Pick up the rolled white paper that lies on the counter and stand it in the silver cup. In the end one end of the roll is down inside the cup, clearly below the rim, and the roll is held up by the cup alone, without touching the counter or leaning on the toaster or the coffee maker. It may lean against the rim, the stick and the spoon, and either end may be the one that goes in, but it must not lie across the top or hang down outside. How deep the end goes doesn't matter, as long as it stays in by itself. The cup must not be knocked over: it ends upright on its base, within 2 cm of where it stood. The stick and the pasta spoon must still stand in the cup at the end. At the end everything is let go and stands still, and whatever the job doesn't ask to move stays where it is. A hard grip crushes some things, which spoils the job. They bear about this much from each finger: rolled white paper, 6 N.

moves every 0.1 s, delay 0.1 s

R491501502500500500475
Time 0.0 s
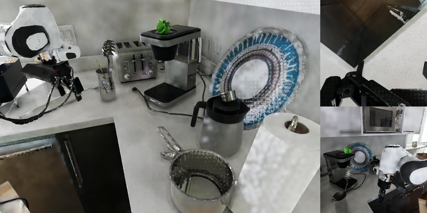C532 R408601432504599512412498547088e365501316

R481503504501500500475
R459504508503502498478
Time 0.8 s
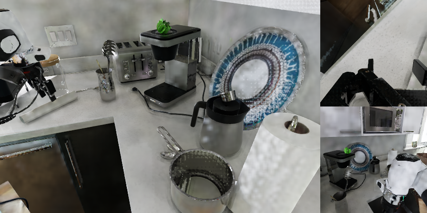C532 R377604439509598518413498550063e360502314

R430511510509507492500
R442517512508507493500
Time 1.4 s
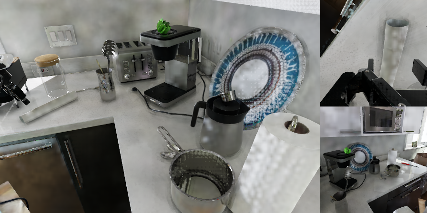C532 R349610442519594527417501556063e355503317

R498505511
R500500508
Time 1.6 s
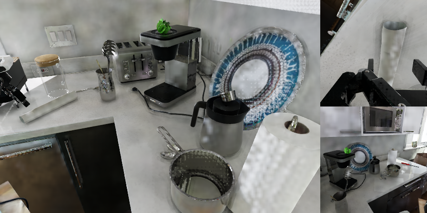C532 R348612443519594527417500556063e355503319

R500498507
R499498505
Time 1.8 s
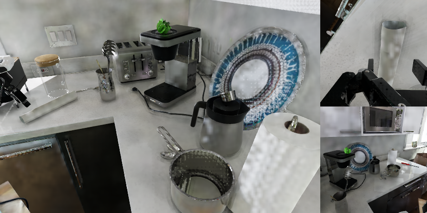C532 R348613444519594527417500556063e356503320

R499498505
R499498504
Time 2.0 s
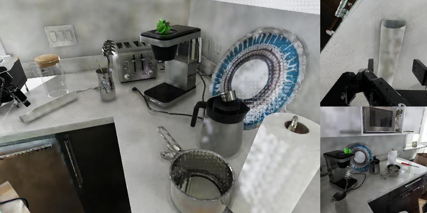C532 R348612444519594528418500557063e356503320

R500499503
hold
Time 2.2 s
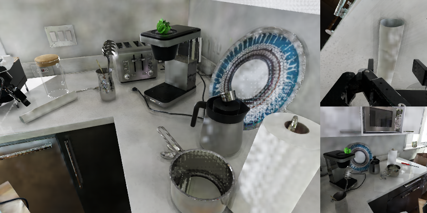C532 R348612445519594528418500557063e355503320

hold
hold
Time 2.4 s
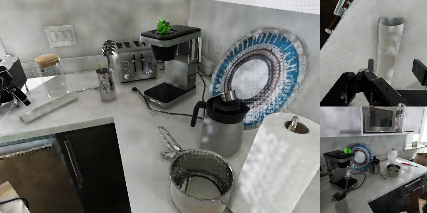C532 R348612445519594528418500557063e355503321

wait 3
R501511503500501500500
R502522506500502500500
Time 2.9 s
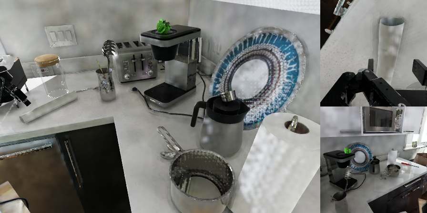C532 R348612445519594528418500557063e356503321

R503532509
R504537509
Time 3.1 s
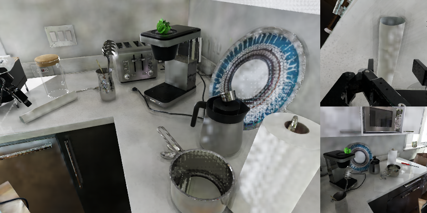C532 R348614446521593529418500558063e356503323

R503530508
R502526507
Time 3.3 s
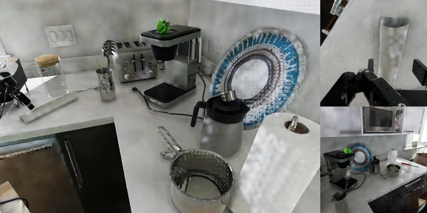C532 R349619447521593529419501558063e359503328

R501521506
R500518506
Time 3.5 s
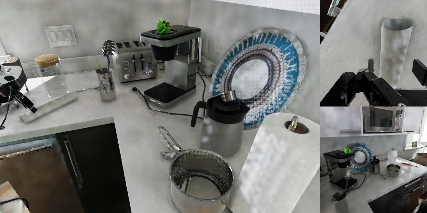C532 R350623448521594528419500558063e362503332

R500515505
R500513504
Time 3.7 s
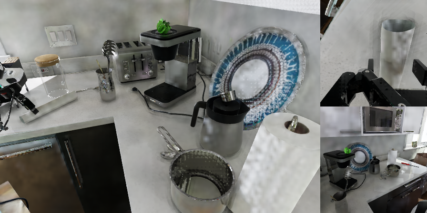C532 R350626449521594528419500558063e364504335

R501511504
R501510503
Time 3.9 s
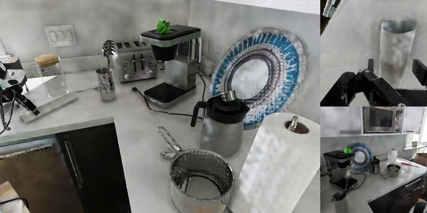C532 R350627450520594528419500558063e365504337

R501510503
R501511502
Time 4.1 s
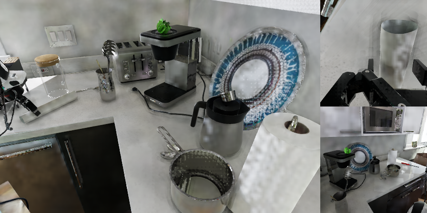C532 R351629450520594528419500559063e367504338

R501508501
R501506501
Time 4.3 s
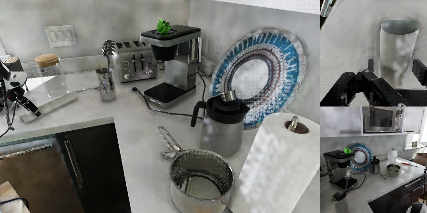C532 R351630451520594528419500559063e368505340

R501503500
hold
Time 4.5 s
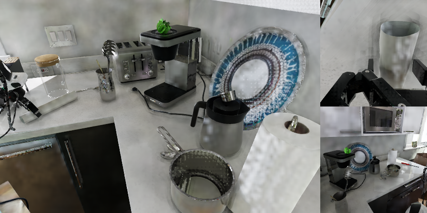C532 R351631451520594528419500559063e369505341

hold
R502501499499501499488
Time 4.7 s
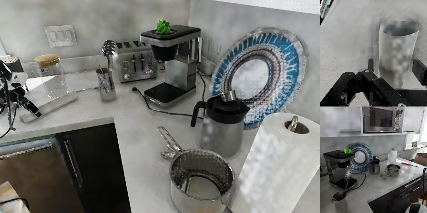C532 R351631451520594528419499559063e370505341

R502501499499501499488
R502501499499500499491
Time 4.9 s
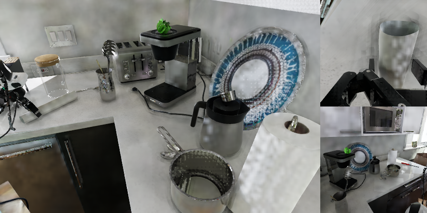C532 R351631451520594528419499559055e370505341

R502501499
R502501499
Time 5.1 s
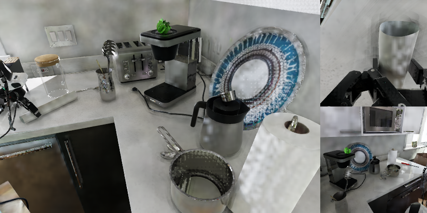C532 R351631451520594528419499559050e370505342

hold
hold
hold
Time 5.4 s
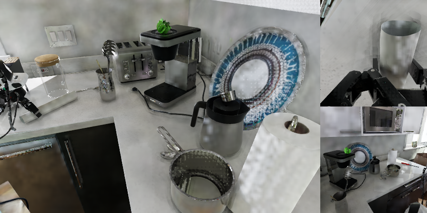C532 R351631451520594528419500559050e370505342

hold
hold
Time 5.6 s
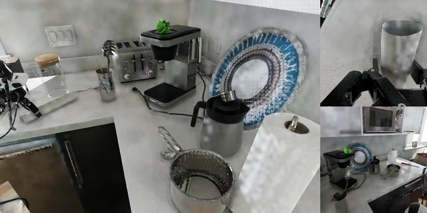C532 R351631451520594527419500559050e370505342

hold
hold
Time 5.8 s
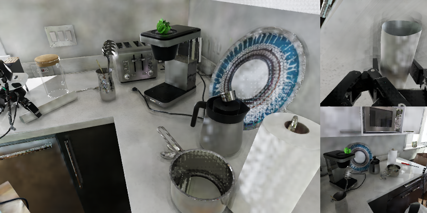C532 R351631451520594527419500559050e370505342

hold
hold
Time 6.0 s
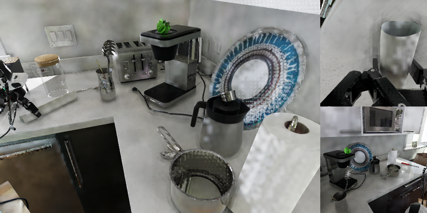C532 R351631451520594527419501559050e370505342

hold
R500500500500500500492
R500500500500500500492
R500500500500500500494
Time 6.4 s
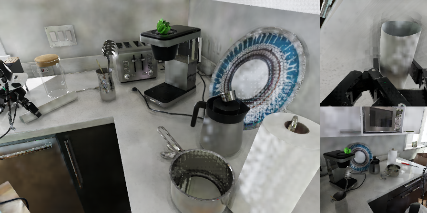C532 R351631451520594527419501559046e370505342

hold
hold
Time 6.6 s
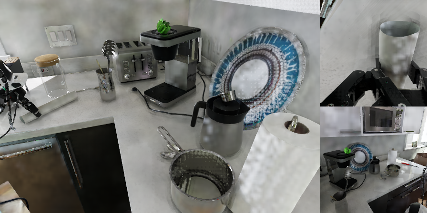C532 R351631451520594527419501559043e370505342

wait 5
R500495500
R500490500
R500478499
R500468498
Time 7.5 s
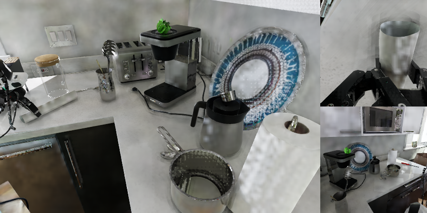C532 R351631451520594527419500559043e370505341

R501459497
R502454496
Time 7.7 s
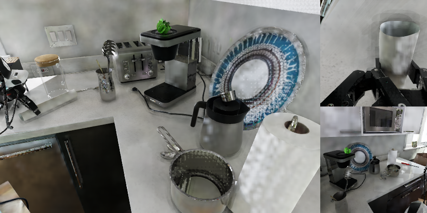C532 R350627452518595526419499559043e368504339

R502460495
R504468495
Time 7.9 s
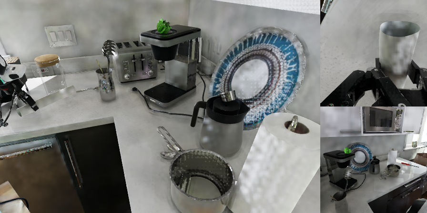C532 R350622452519595527419499559043e364504335

R505480495
R505490495
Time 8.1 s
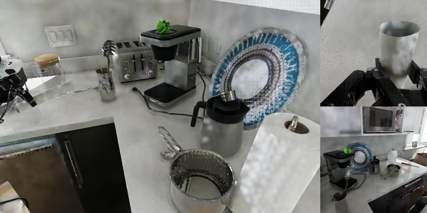C532 R350617452520594527419500559043e362503332

R505496495
R504498495
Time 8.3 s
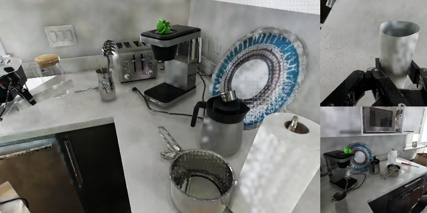C532 R350615452521594528419500559043e361503330

R503499495
R503499495
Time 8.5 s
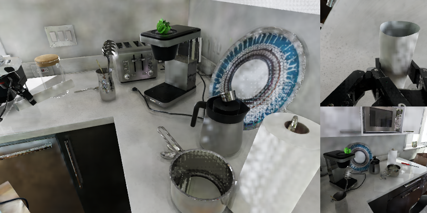C532 R350615452520594528419500559043e361503330

R503498496
R503499496
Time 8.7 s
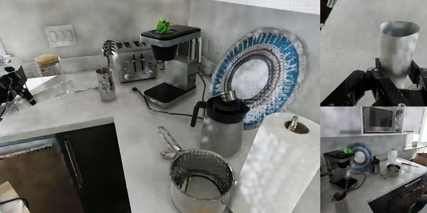C532 R350615452520594527419500559043e360503330

R502499497
R502500497
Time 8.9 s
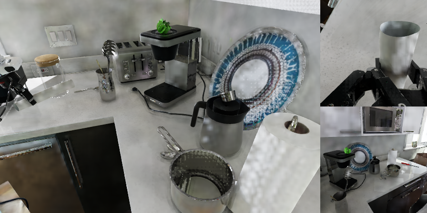C532 R351615451520594527419500559043e360503329

hold
hold
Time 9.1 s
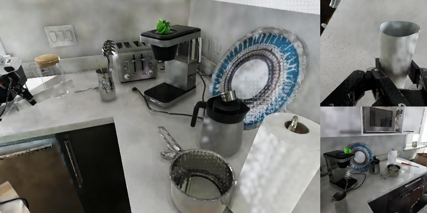C532 R351615451520594527419501559043e360503329

hold
R499501502
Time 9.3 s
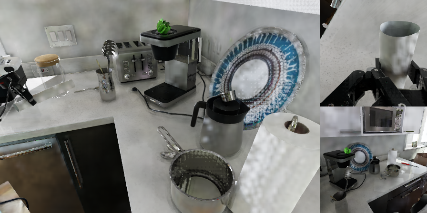C532 R351615450521594527419501559043e359503328

R499501502
R499501502
R499501502
R499501502
R499501502
R500495496500501501500
R501490490500502502500
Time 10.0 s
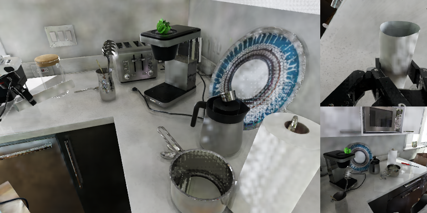C532 R351615450521594527419501559043e359503328

R506477481496508504500
R512465472493515505500
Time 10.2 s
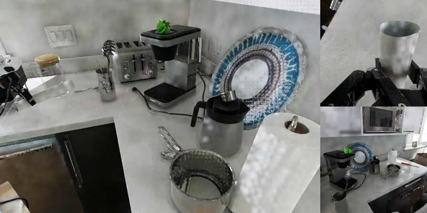C532 R351614450519595526420499560043e359503327

R516456470489522508500
R516450472487527511500
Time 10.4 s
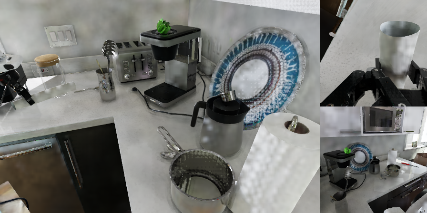C532 R353611446517596521425499567043e357503324

R517448478487529515500
R518449484487531517500
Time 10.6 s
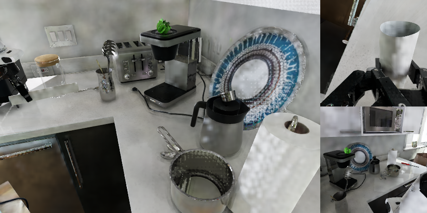C532 R356603441514598512435500576043e356503320

R520450490488533519500
R522451494489534520500
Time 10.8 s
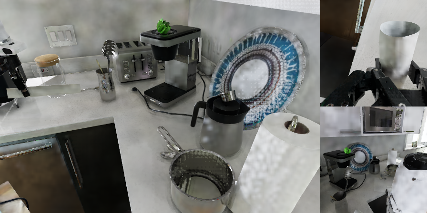C532 R359596439507600505447499585043e356503318

R525451499491535521500
R527451503492535522500
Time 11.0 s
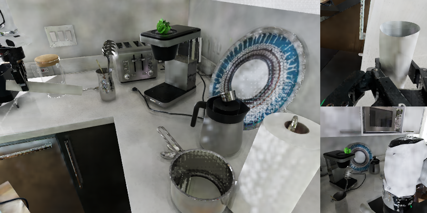C532 R362588437497600501461498592043e357502319

R529451508493535523500
R530451511494535523500
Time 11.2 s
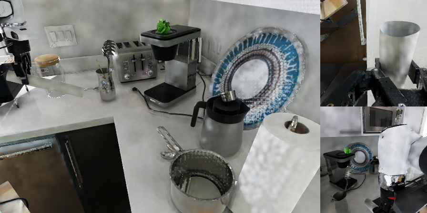C532 R366581437486599500477497597043e359502319

R532452516495535523500
R533453519497534524500
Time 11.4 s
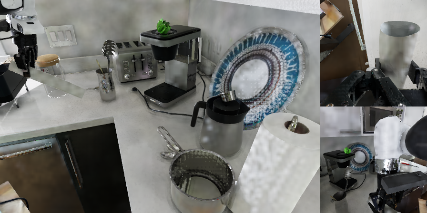C532 R370574439474597502494496600043e361502320

R535454522499534524500
R537455524500534524500
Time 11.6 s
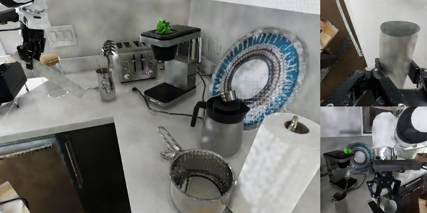C532 R375566441464593508511495599043e363502322

R538457527501534523500
R539459530502534523500
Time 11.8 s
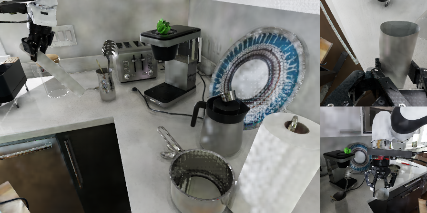C532 R381559445455588517527495596043e365502322

R539462533504534522500
R541464537506534521500
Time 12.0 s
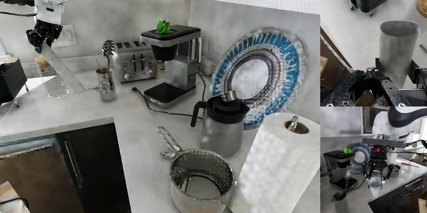C532 R386553449449582528542496590043e366502323

R544469541509534520500
R545472543510535519500
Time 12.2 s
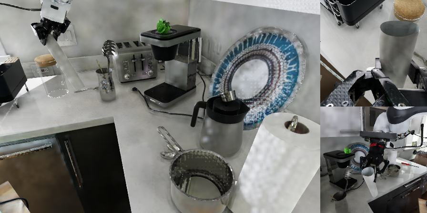C532 R391546454447574540556496583043e367502323

R546478545511535518500
R546483546512535517500
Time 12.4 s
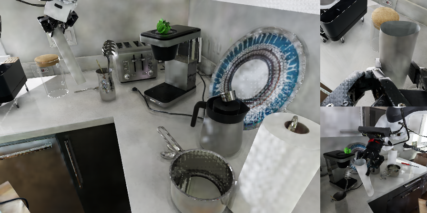C532 R398540460448566554569495572043e368502323

R545489547513535516500
R545494548514534515500
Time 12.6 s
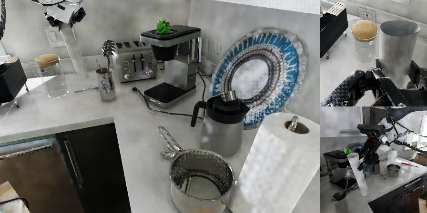C532 R404536468453557568580495559043e368502323

R542500550514532513500
R540505553513529511500
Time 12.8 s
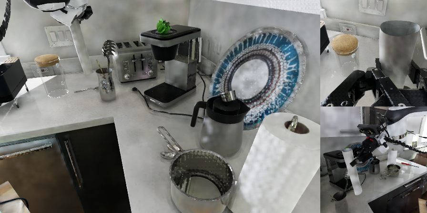C532 R411533474462547580589496545043e369502324

R535510550509521507500
R532514548506514505500
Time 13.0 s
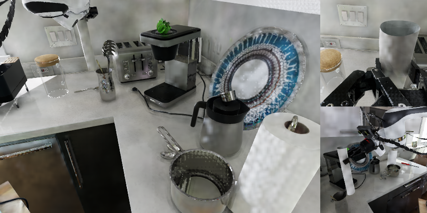C532 R416533481472539588595497531043e370502326

R527511540503508504500
R523508534502505503500
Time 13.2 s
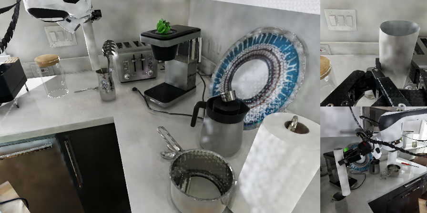C532 R420535486478536591597498525043e372502329

R517505525501503502500
R511503518
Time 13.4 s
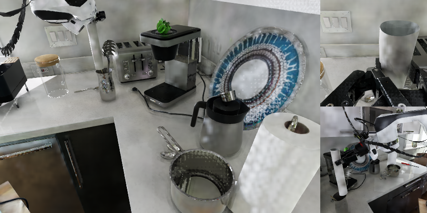C532 R423536490479535591597499523043e375503332

R506502513
R504502510
